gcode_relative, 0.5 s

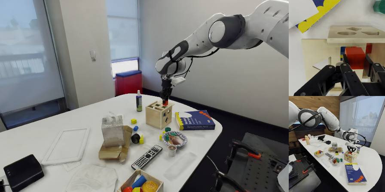R 690 -332 180, 3 2 -100, -1 100 1, 30. Camera 150 529 609, 61 -71 -36, -77 -64 -2

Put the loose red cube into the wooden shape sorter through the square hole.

G91 G1 X0.1 Y0.3 Z-5.9 A-0.1 B-0.2 C0.0 S0.0
